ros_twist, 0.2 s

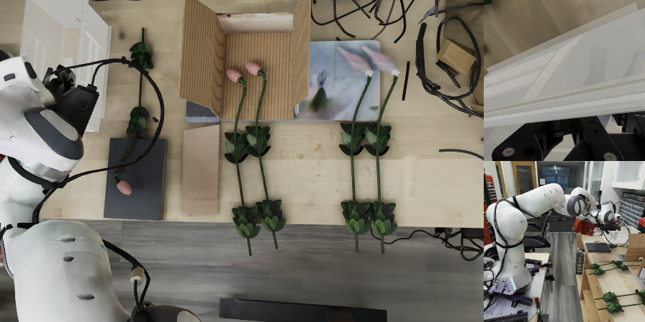R 731 514 47, 44 13 -89, -80 51 -32, 29. Camera 469 -8 865, 12 15 -98, 2 -99 -15

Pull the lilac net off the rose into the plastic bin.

twist: {linear: {x: 0.003, y: 0.000, z: 0.002}, angular: {x: -0.01, y: 0.00, z: 0.00}}
gripper: {position: 0.029}
